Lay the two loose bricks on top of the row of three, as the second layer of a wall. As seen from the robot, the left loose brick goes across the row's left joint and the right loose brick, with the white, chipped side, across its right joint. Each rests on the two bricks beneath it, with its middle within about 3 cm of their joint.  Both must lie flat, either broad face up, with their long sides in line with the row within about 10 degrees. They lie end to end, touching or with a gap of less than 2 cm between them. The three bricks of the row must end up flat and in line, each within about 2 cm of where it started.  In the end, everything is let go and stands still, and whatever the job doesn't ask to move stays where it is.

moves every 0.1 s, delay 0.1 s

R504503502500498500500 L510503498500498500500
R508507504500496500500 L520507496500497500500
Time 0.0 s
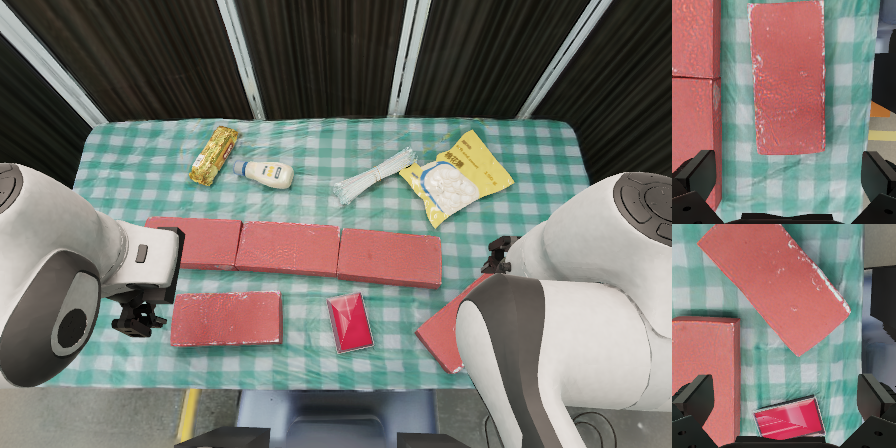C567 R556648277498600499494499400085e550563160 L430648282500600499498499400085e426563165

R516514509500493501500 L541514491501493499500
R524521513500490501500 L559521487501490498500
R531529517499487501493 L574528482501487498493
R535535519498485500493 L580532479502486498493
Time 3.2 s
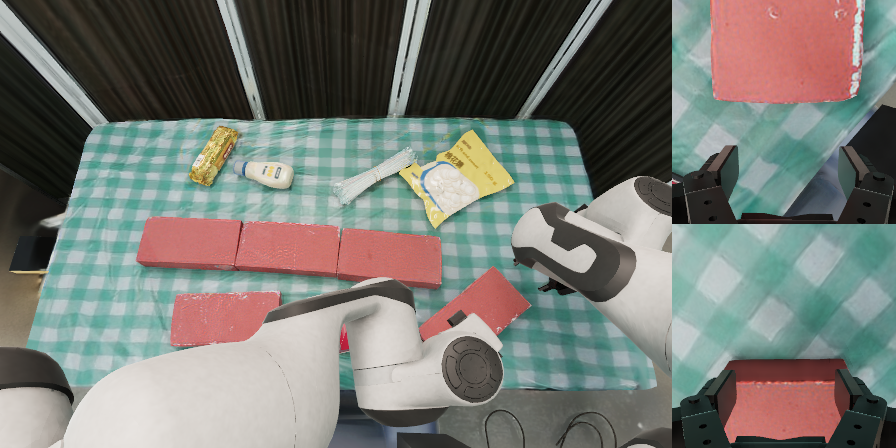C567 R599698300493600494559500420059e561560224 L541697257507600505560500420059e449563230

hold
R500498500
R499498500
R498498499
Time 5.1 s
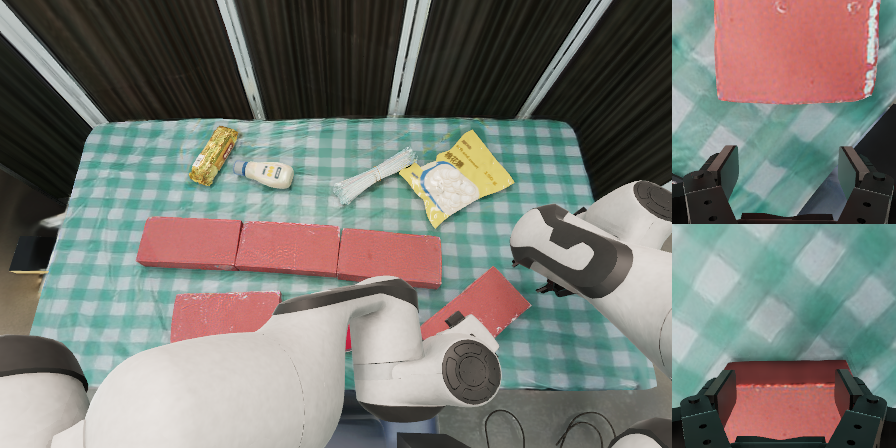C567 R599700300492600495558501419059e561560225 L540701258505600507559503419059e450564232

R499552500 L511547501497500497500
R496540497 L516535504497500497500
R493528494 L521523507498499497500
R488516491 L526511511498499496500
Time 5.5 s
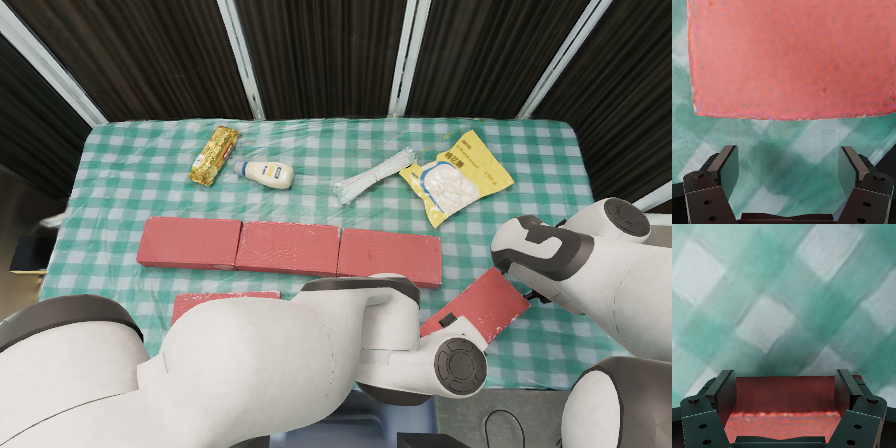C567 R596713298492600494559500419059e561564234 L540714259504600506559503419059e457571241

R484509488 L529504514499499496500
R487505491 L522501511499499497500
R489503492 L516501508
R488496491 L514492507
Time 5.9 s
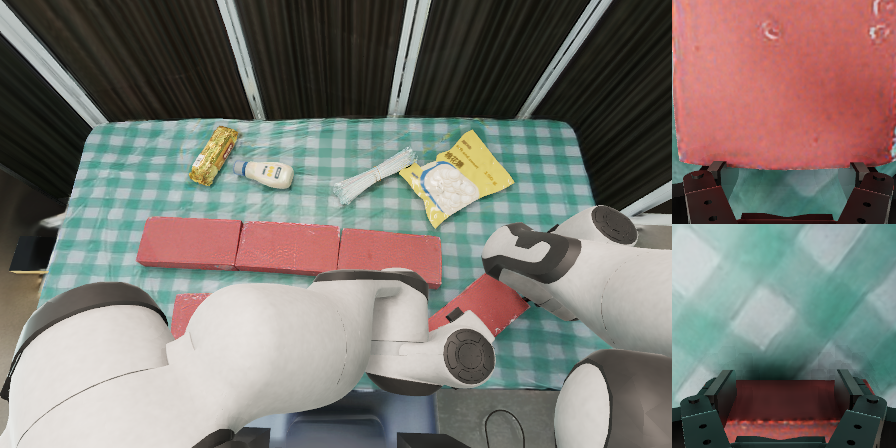C567 R595715297494600495559500419059e561565235 L545716261504600505559502420059e459574244

R487488491 L513484507
R487475490 L513471506
R487465489 L513458505500500497500
R487459487497500502500 L511449505500501497500
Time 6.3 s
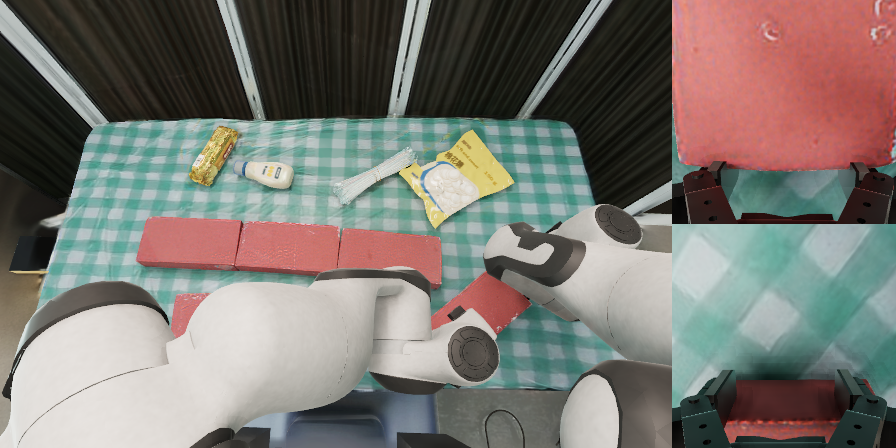C567 R596712299495600497559501420059e561564232 L545714262504600505560501420059e459574243

R486456486497500502500 L509445506501502497500
R485469485497501502500 L507456505501502497500
R483482484496501502500 L506469504501502496500
R482495482495501502500 L505481502500502496500
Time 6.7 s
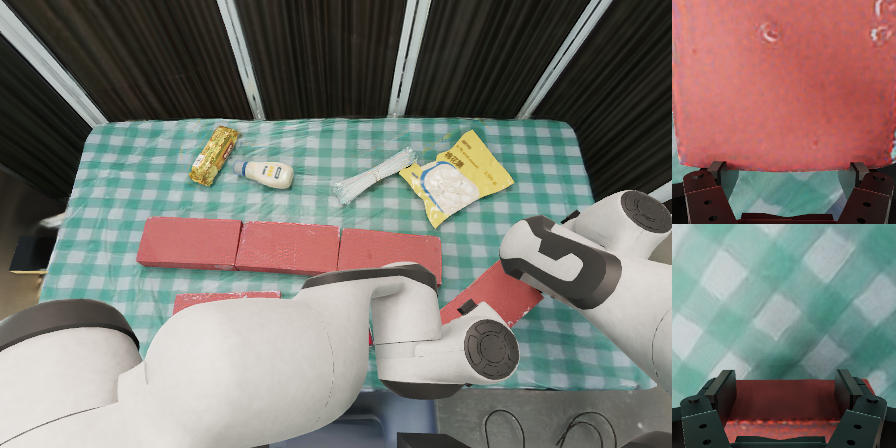C567 R597700300495600499560503420059e561560223 L547703262503600506561502421059e455569239

R482503481494500502500 L505488501499502496500
R483506482494500502500 L506490502499502496500
R484505483494500502500 L507490503499502496500
R485504484494500502500 L508489503499502495500
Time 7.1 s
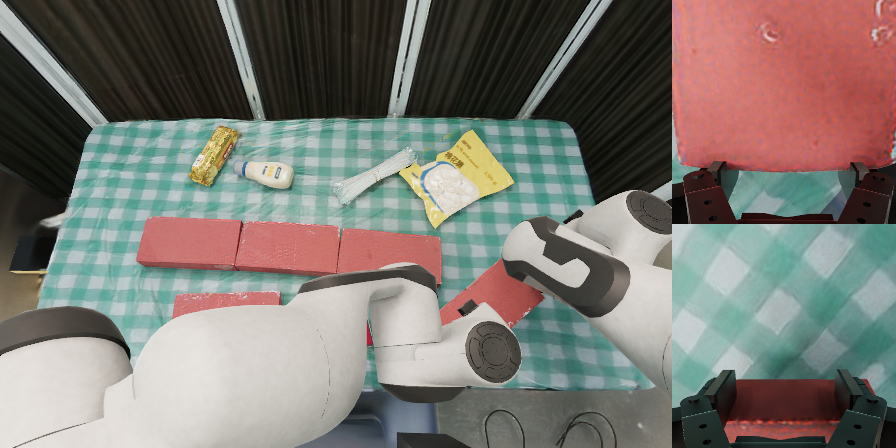C567 R596699299494600500559503420059e561559221 L546702262503600506560503420059e454568237

R485504485494500501500 L509489503499502495500
R485504485494500501500 L509489503499501495500
R485504485494500501500 L509489503499501495500
R485504485494500502500 L509489503499501495500
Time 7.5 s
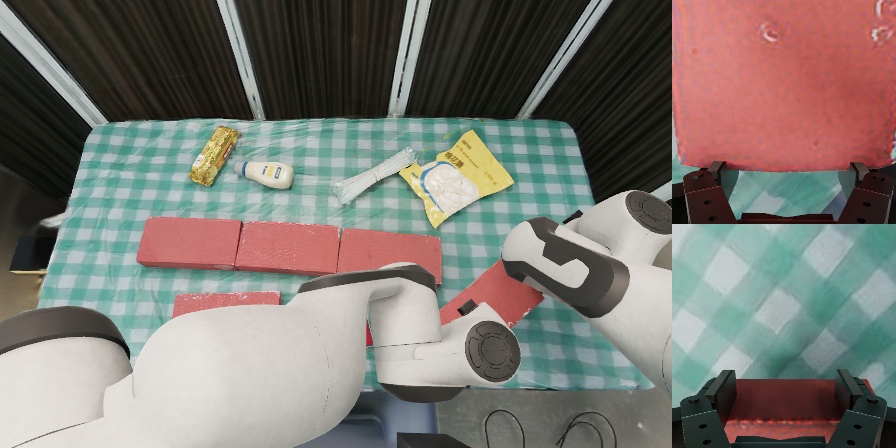C567 R596699299494600500560503420059e561559221 L546702262503600506560503420059e454568237

R485504485494501502500 L509489503499501495500
R480500487494503502500 L501485508499503495500
R474497489494505502500 L493481513499505495500
R462492494495508502500 L477477524500509495500
R452488498495511502500 L464473533500512495500
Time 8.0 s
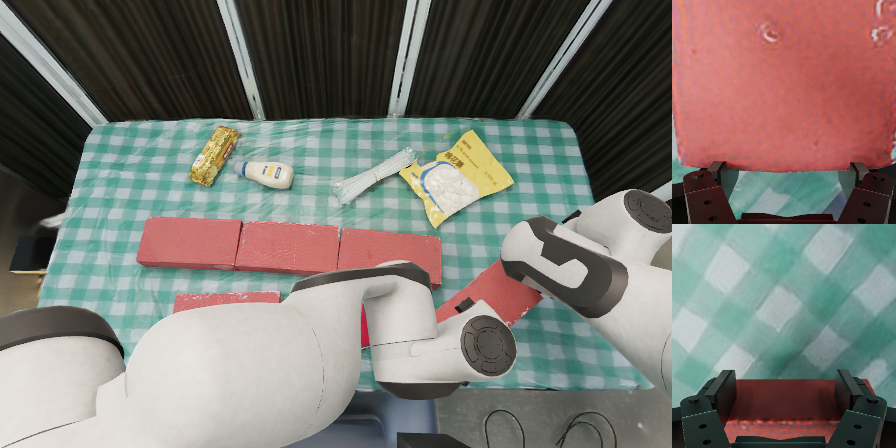C567 R595698299494600499557503418059e560559220 L544702263503600504559502419059e452567237

R441487501495514502500 L450473542501516495500
R433488502495516502500 L441475547502518495500
R428492503495517502500 L436479549503520494500
R427496502495518501500 L436483550503520494500
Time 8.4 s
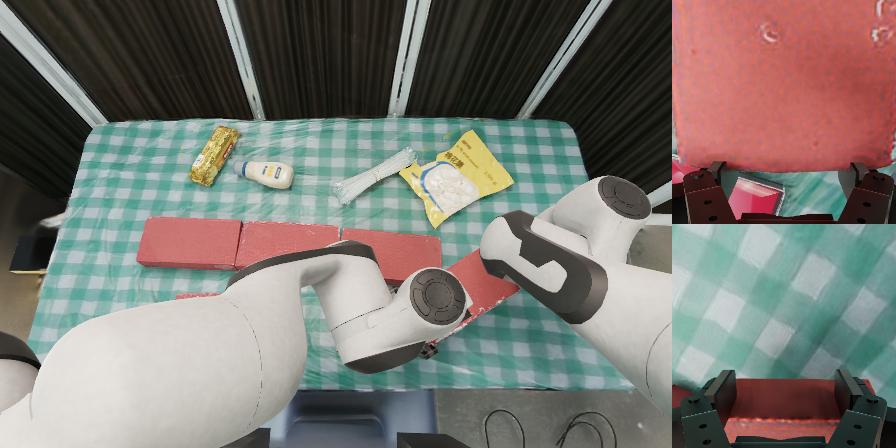C567 R583695304493600501546504411059e558558218 L527697276502600501547499412059e444563233

R426499502495519501500 L438487550503520494500
R426500503495520501500 L440490550504521494500
R427501504496520501500 L442492550504521494500
R426501507497520501500 L444492551504521494500
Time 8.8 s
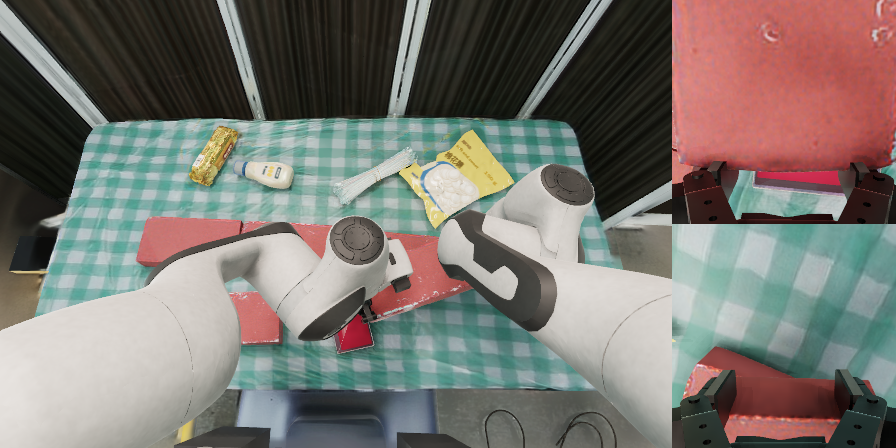C567 R564694308493600500528502404059e555557218 L504696291503600499529498404059e437560228

R425501510497520501500 L445493553504520494500
R423502513498520501500 L445493554503520494500
R423506515498520501500 L448496555503520494500
R424511517498520501500 L450499555501520494500
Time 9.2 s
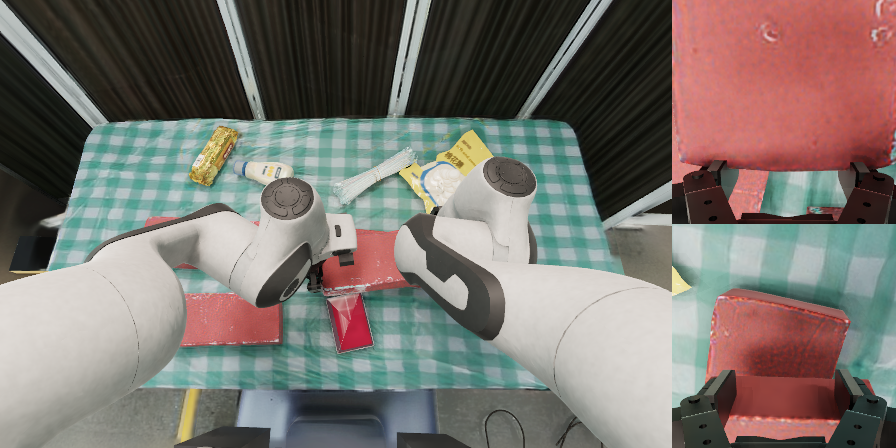C567 R545692311492600501509501400059e551558219 L483695307504600500509499400059e432560229

R436524516498516501500 L465513545500517495500
R448535514499513500500 L477526536499514495500
R467540511499508500500 L496533522499510495500
R480540509499505500500 L509534513499506494500
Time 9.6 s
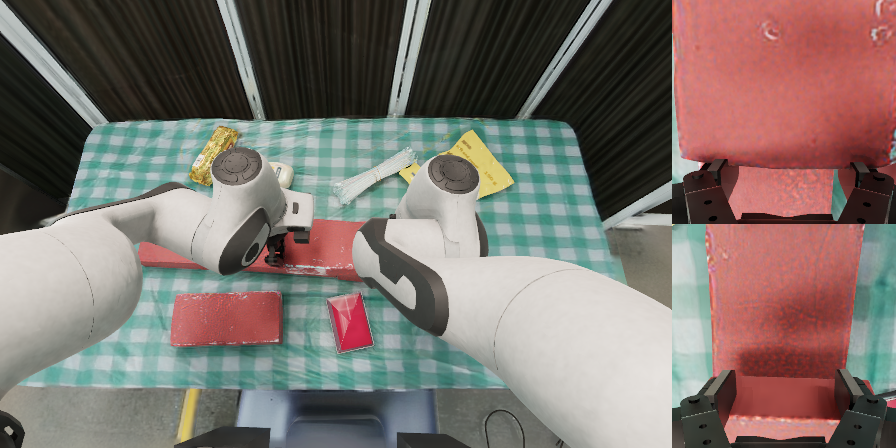C567 R529696314491600501493500400059e547559224 L466697319504600500495500400059e425562235

R488529508 L516524508500504494500
R490518509 L518514506501503495500
R489509509 L517505506502502496500
R488504509 L516501506503501496500
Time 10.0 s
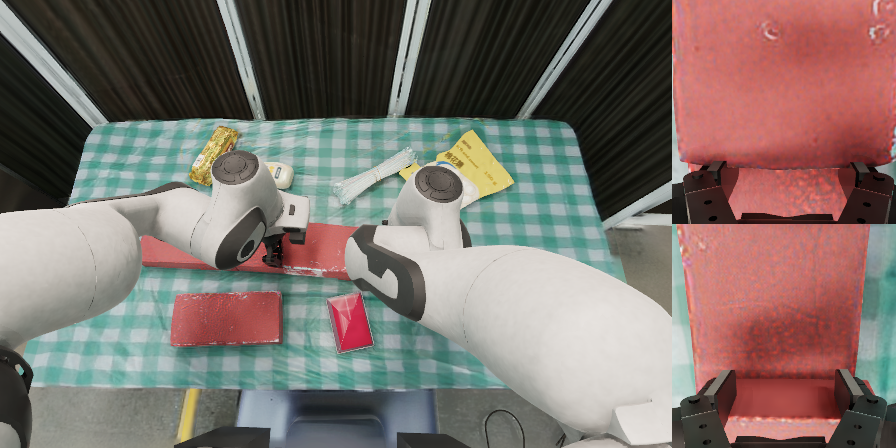C567 R528704314492600500491499400059e544562230 L466704320505600497491497400059e422566243

R488504508 L516500505502501496500
R488504508 L516501504502501496500
R488504508 L516501503502501496500
R488504508 L516501503502501496500
R498503507 L507500504502501496500
R507502506 L497499505502501496500
R515500505 L489497505502501496500
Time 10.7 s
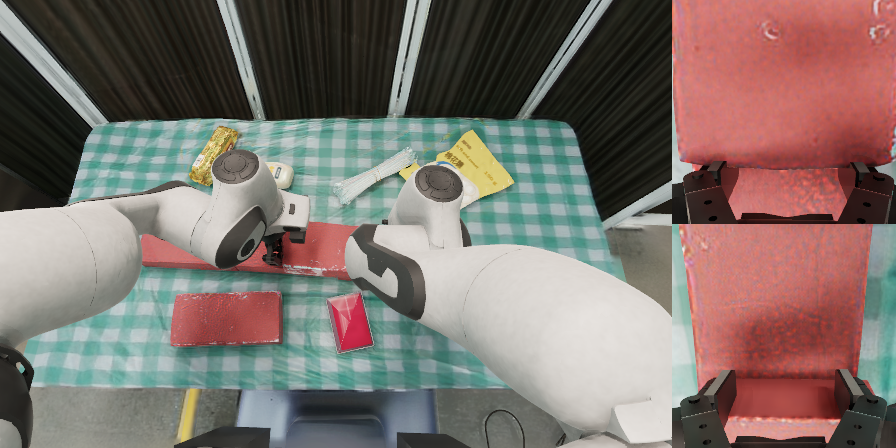C567 R528704314492600500490499400059e544562230 L466704321505600497491498400059e421566243

R522498504 L482495506502501496500
R522480503 L481477505502501496500
R519461502 L484458504502501497500
R503442493 L477439494502500498500
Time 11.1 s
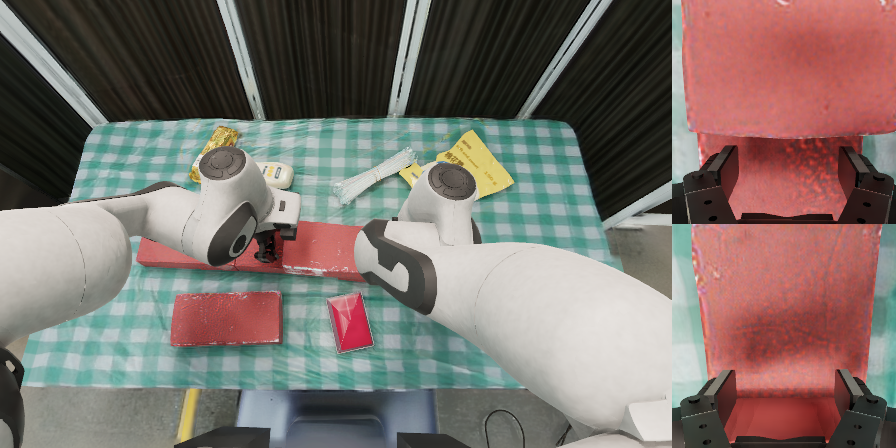C567 R533702316491600501489500401059e546562228 L461703323507600497491498400059e421565241

R489430484500497500500 L467427482
R464445470500496499500 L447444464502499501500
R443467458500496498500 L429466447502499503500
R427489448499495497500 L418489434502498504500
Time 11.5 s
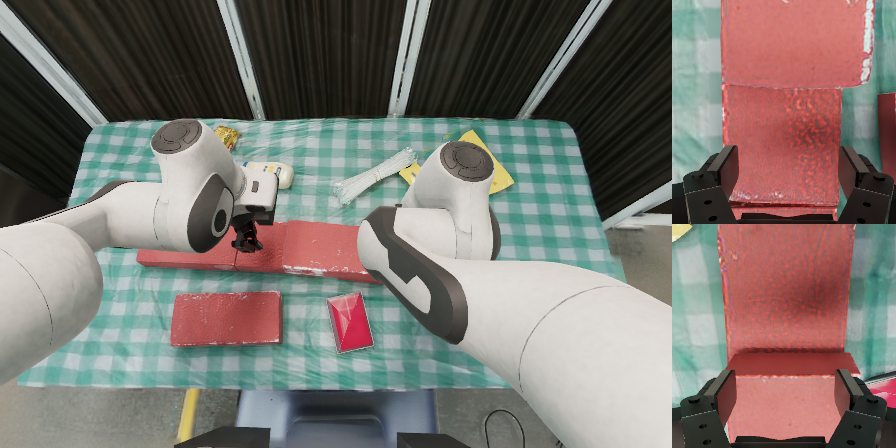C567 R528685314489599502491501400059e548557217 L454685321512599497492498400059e427559226

R421503444498495496500 L413501428502497504500
R422507446499495496500 L413504429502496503500
R425506451500496497500 L416502431503496502500
R427506456501496497500 L419503433503496502500
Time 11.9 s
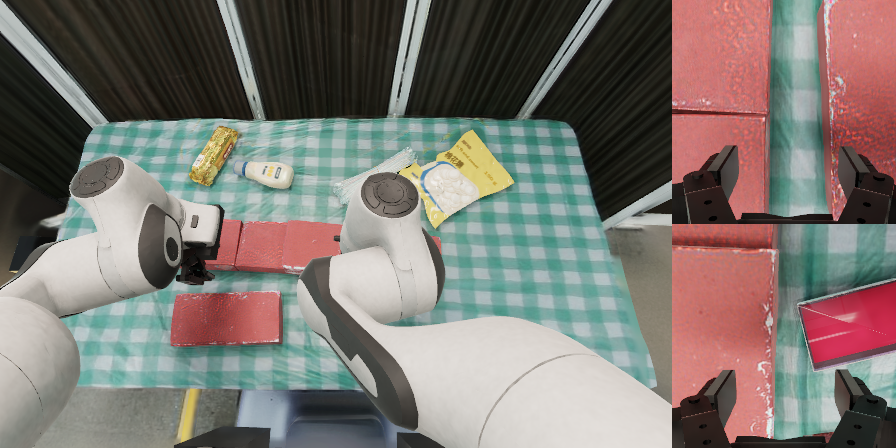C567 R502684298489599499496498400059e546556209 L430685304510599497496497400059e437556210

R427507458502497498500 L421504434503496501500
R433518463502497498500 L430514439503497501500
R438530468502498498500 L437524444503497500500
R457539480 L457531460503498501500
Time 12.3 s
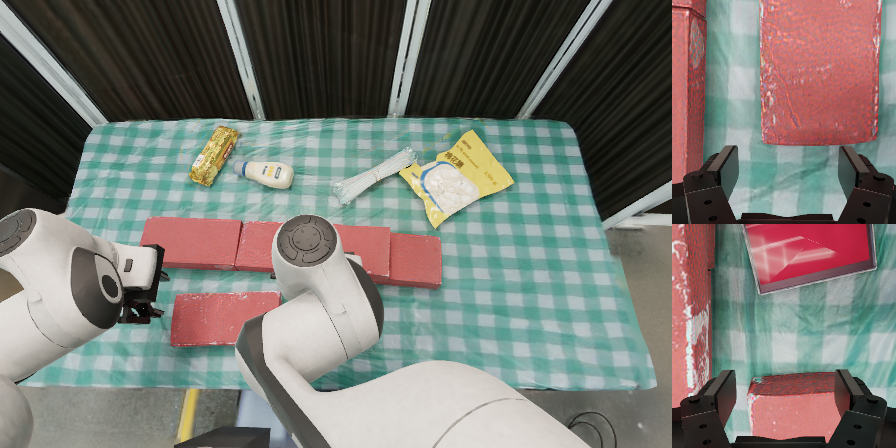C567 R479685284490599499501499400059e542556208 L407687287509600497501497400059e440555202

R473545491 L472536474503499501500
R487535501 L486527487
R494523506 L493519494
R496512507 L494510497
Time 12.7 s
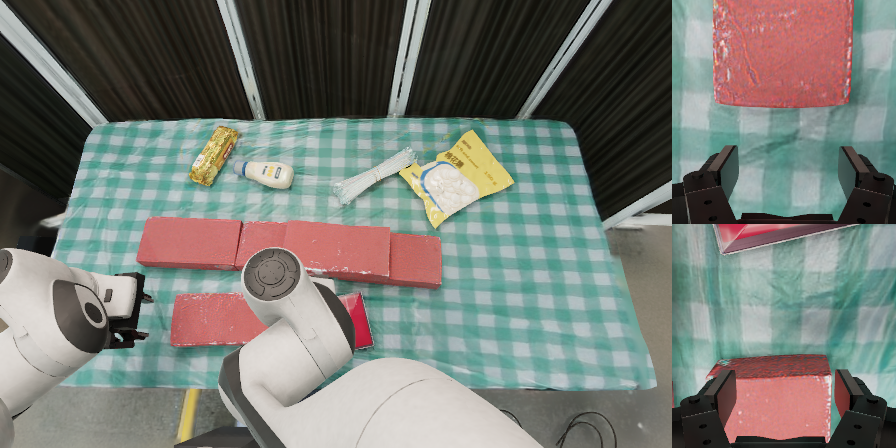C567 R471695279491600498501499400059e537558213 L399695280509600498503498400059e437555204

R496505508 L493506498502502501500
R496503508 L493503498502502501500
R497503507 L493503498502502501500
R497504506 L494503497
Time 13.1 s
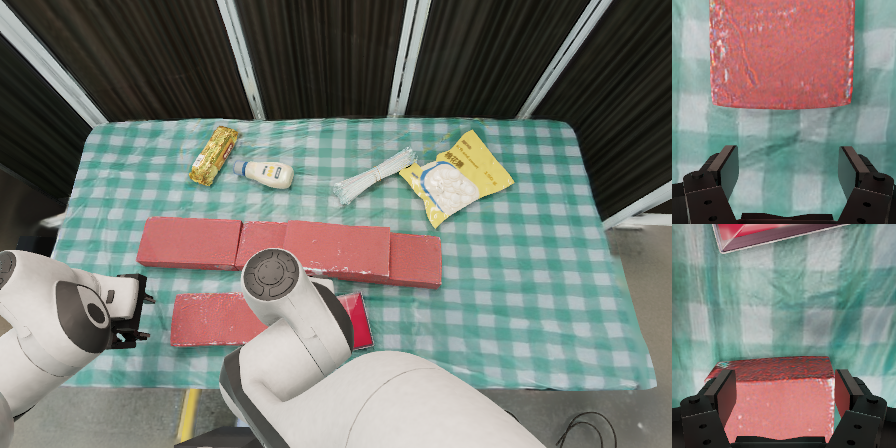C567 R470696279491600499501499400059e536558215 L398696280509600499502498400059e435555206

R498505504 L496503497
R499504502 L498503497
R499502501 L500502499
R500500500
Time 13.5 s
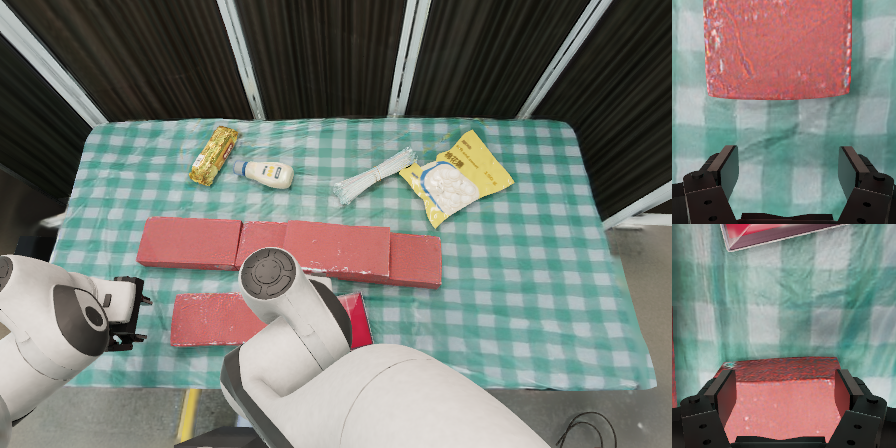C567 R470697281492600500501500400059e535559216 L397697279509600499501499400059e435555206

L502500501
L502499501
L502499501
L502499501
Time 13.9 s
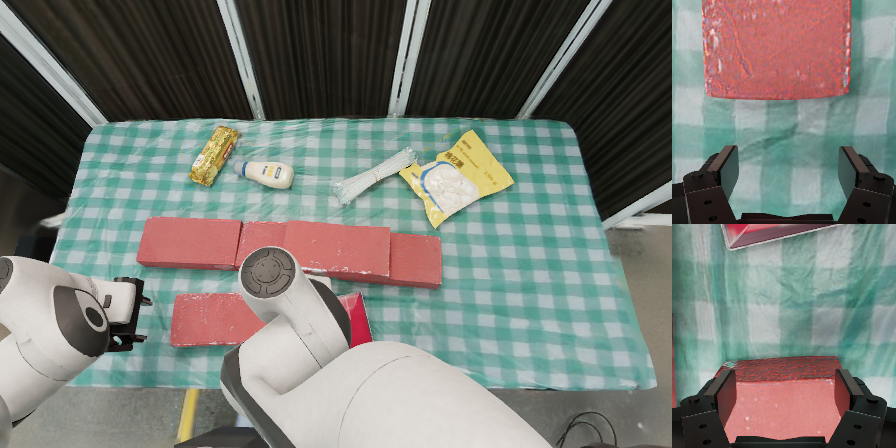C567 R470697281492600500501500400059e535559217 L397697279509600499501499400059e435555206

hold
hold
hold
hold
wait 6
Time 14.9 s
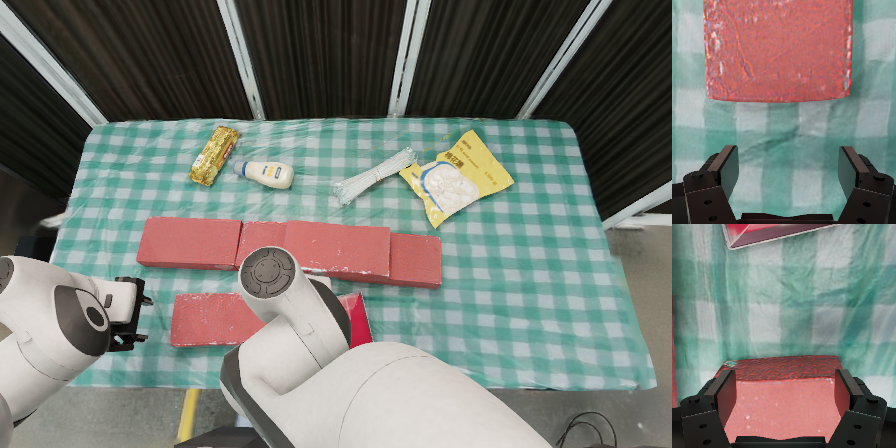C567 R470697281492600500501500400059e535559217 L397697279509600500501500400059e435555206

R501500498
R501501498
R501501498
R501501498
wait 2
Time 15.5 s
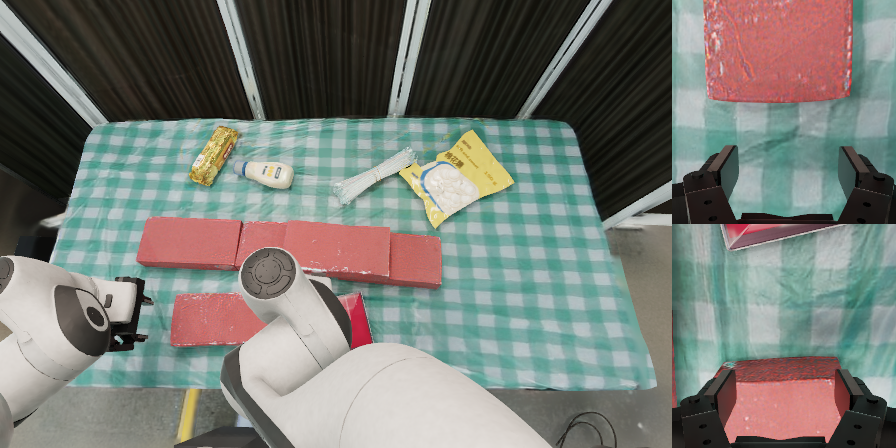C567 R470697280492600500501500400059e535559217 L397697279509600500501500400059e435555207

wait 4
R499509501 L501510500
R498519502500499500500 L503520501500499500500
R497534504 L505535502
R495548507 L507549503
R494554508 L508554503
R494555510500499500500 L508554504499498499500
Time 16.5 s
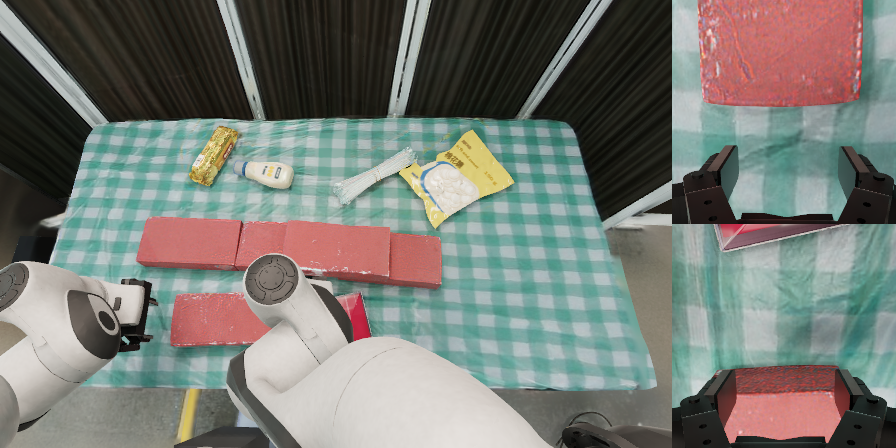C567 R470703280492600500502500400059e533561220 L398703279508600501501501400059e430555211

R488543510 L512542504
R481530511 L516530505
R473518510 L520518505
R468511509 L524510507
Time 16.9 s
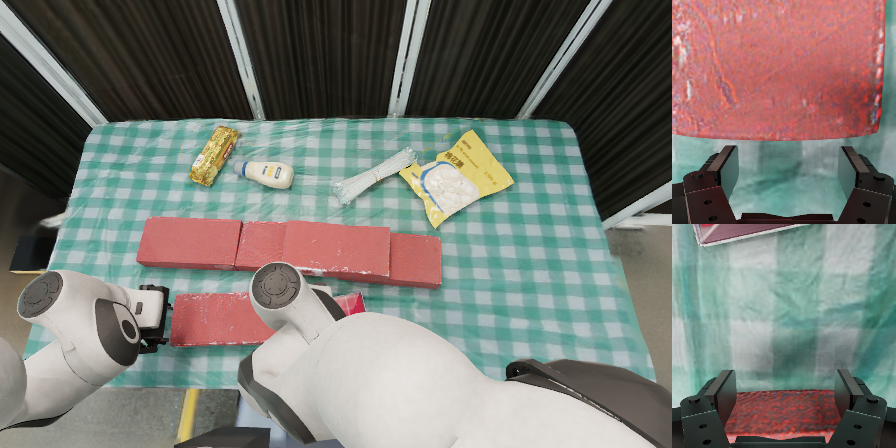C567 R469714280492600499503500400059e528565229 L401714279509600500502500400059e420557221

R474508508 L519506506
R482508507 L513505504
R482500505 L513498501
R482492504 L513490500
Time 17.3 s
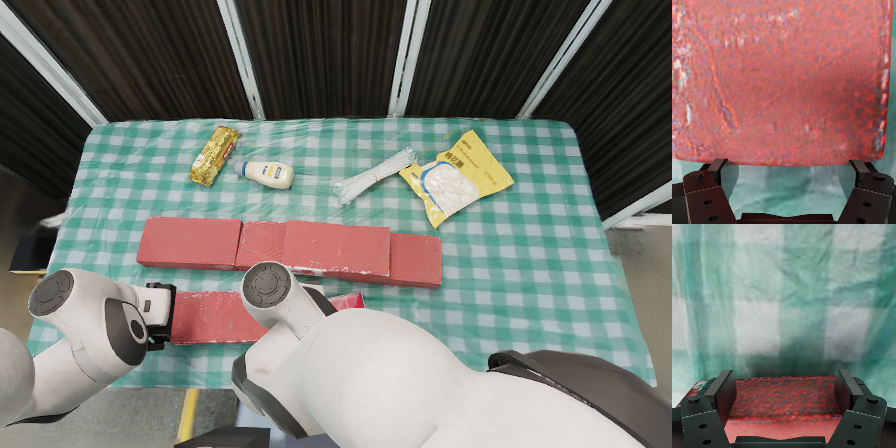C567 R466714281492600500502500400059e526566230 L404714280508600501502501400059e420558222

R482478504 L513477500
R482466503 L513466499
R482456502 L513460498
R482452500 L513457498
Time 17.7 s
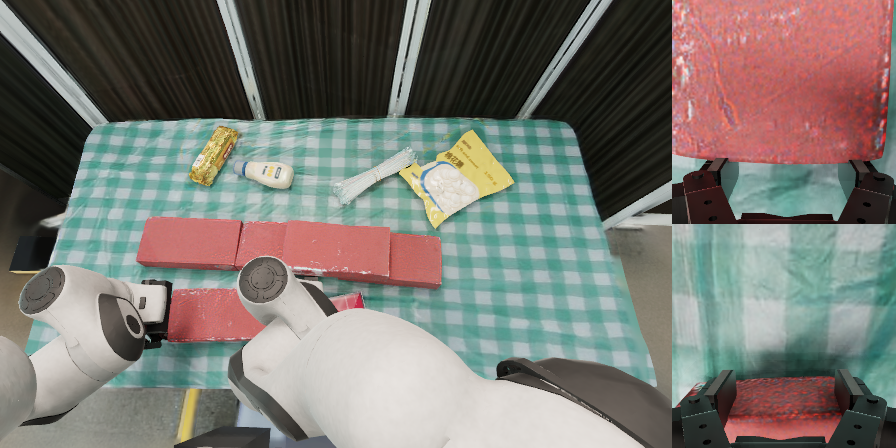C567 R466710282493600500502500400059e528565228 L404709281508600502504501400059e426556217

R482463498 L513469496
R482476497 L513482495
R482488496498500503500 L513494494498501498500
R483496495498500503500 L514502494497501497500
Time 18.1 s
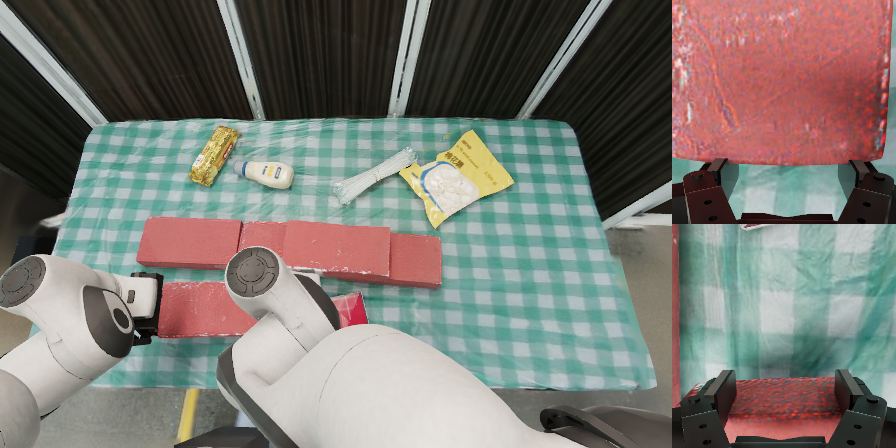C567 R466700283494600501503502400059e531561222 L403699282506600503504503400059e436555207

R483499496498500503500 L514505494497501497500
R483498497498499503500 L514506495497501497500
R483498498499499503500 L514505495497501497500
R483498498499499503500 L514505496497501497500
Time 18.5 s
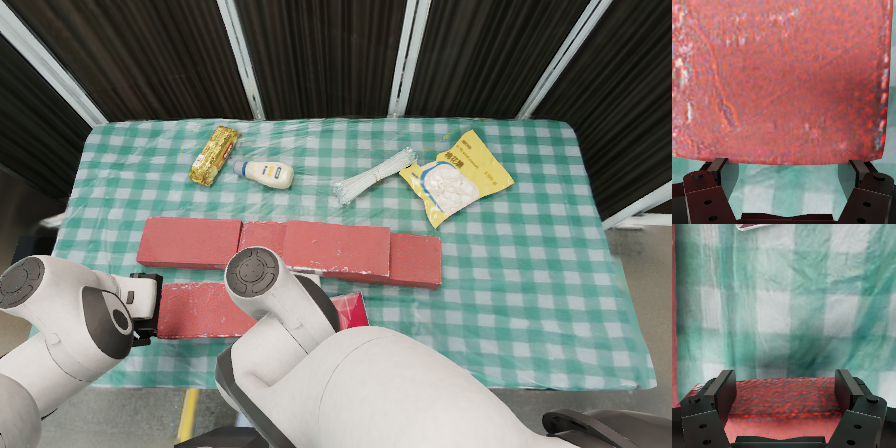C567 R466700283494600501502501400059e532561221 L403698282506600503504502400059e437555206

R483498498499500503500 L514505496497501497500
R483489498499500503500 L513496496497501497500
R483480498499500503500 L513488496497501497500
R482464502499500503500 L512471500497501497500
R482449506499500503500 L510457506498501497500
R478446524499501503500 L506454526498503498500
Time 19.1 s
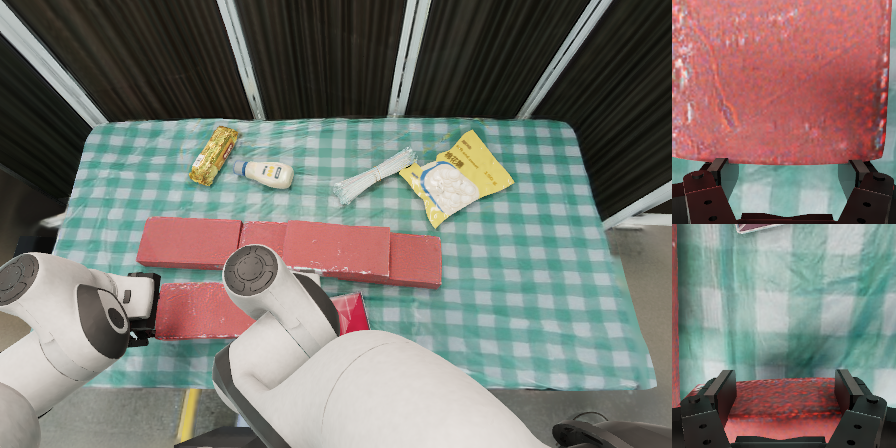C567 R466697283494600500502500400059e533560219 L404694281507600502504501400059e439555203

R474449540499502503500 L502457544499504498500
R470465555499503503500 L498473561498505498500
R467481565498504503500 L495489570496504497500
R465496571498504503500 L493504576494504496500
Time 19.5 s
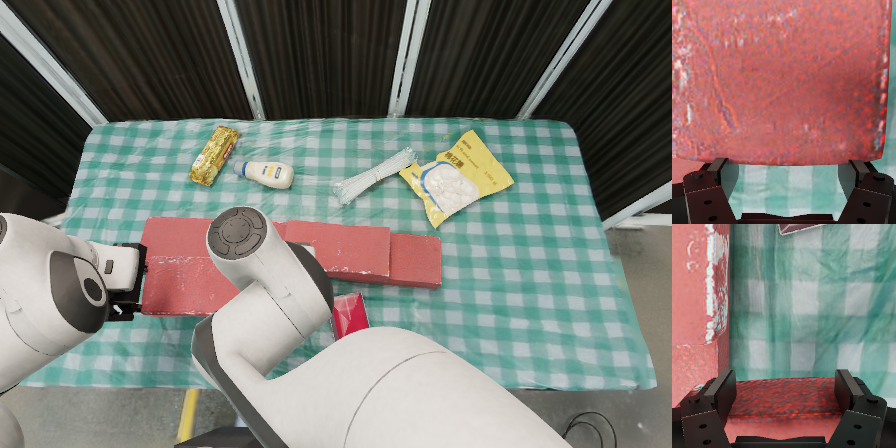C567 R465682293494600502499502400059e536559217 L402680294505600505499505400059e441556200

R464507576498503502500 L493515580493504495500
R465522574498503501500 L494530578493504494500
R466533571498503501500 L495542574494503494500
R469546557 L498554557495502495500
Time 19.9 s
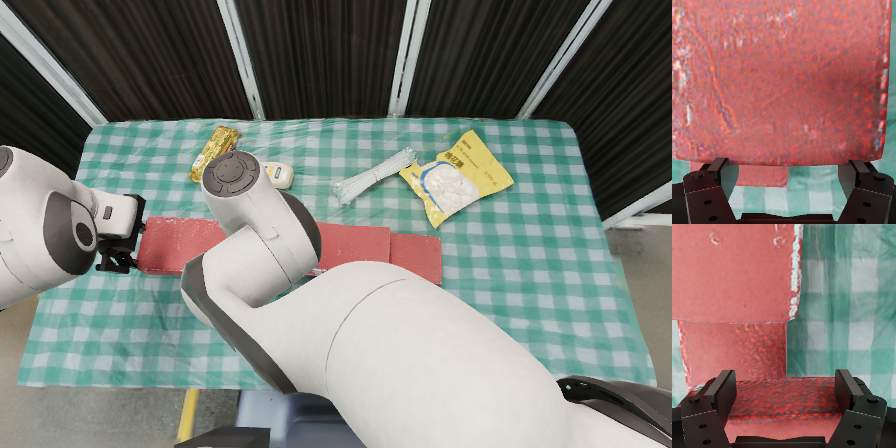C567 R461682310492600502494501400059e531564227 L398679314504600504494504400059e427556215

R472553544 L500563543496501495500
R475553530 L503563527497500496500
R477549522 L505559517497500497500
R478540517 L506549511
